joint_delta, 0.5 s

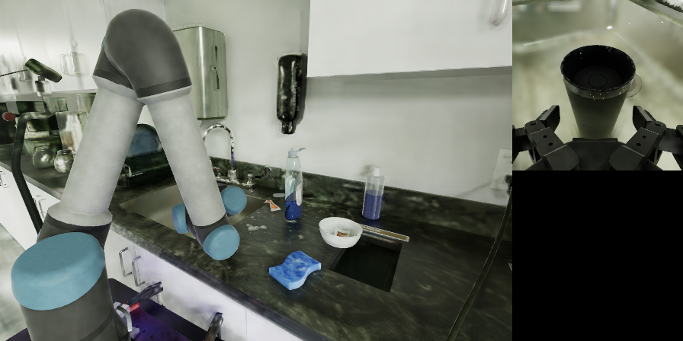R joints -203 -65 142 -170 -35 -86, 481 160 -19, 35 74 -57, 90 -43 0, 85. Camera -109 -457 410, 79 54 -28, 56 -83 -1

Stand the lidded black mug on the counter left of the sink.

R540543480422495567500
